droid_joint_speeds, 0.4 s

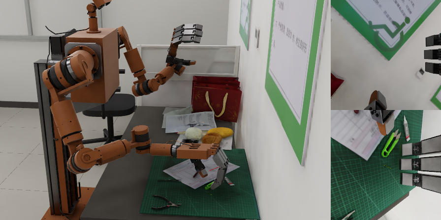R joints 116 -67 -135 -91 -60 51 79, 549 -322 39, 1 -1 -100, -48 88 -2, 47, tips -133 -51 133, -146 -105 131, -125 -134 129, -101 -159 116. L joints -113 -96 -158 96 -127 -122 -66, 460 401 409, 93 2 -38, 38 -2 92, 121, tips -131 38 143, -217 178 106, -191 209 105, -162 233 93. Camera 517 -1776 866, -10 93 -34, 99 10 0

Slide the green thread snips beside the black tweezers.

[0.04, 0.04, -0.01, 0.03, 0.03, -0.08, 0.02, 0.59, 0.000, 0.000, 0.000, 0.000, 0.000, 0.000, 0.000, 0.000, 0.000, 0.000, 0.000, 0.000, 0.00, 0.00, 0.00, 0.00, 0.00, 0.00, 0.00, 0.00, 0.000, 0.000, 0.000, 0.000, 0.000, 0.000, 0.000, 0.000, 0.000, 0.000, 0.000, 0.000]
